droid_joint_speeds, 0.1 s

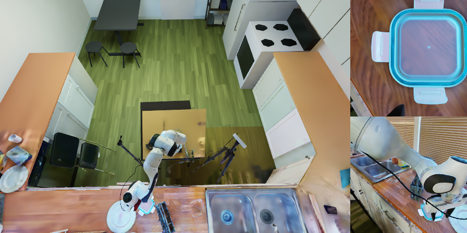R joints -16 17 -21 -111 9 129 -50, 500 -355 56, -1 0 -100, 81 -58 -1, 77. Camera 576 -22 1701, -48 3 -88, 7 100 0

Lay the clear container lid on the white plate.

[0.02, 0.05, 0.02, -0.11, 0.03, 0.18, 0.00, 0.10]
